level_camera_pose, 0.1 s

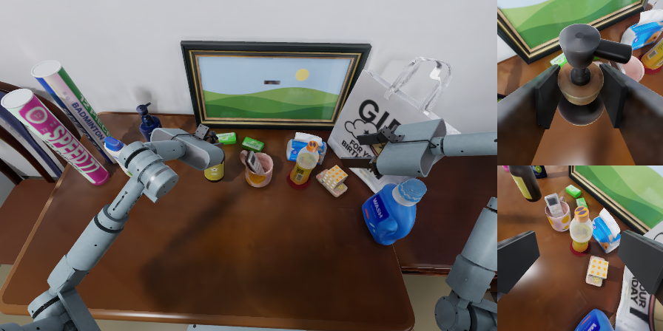R 285 502 373, -55 70 45, 64 0 77, 88. L -101 553 433, 31 71 64, 88 5 -48, 38. Base. Head 0 57. Camera 785, 1 84 54, 100 -1 0
R571626343445570545564500577088 L475638358531571564588505452038 B500500500 E500500

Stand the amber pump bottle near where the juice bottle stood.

L490644348540571558579505439032 B500500499
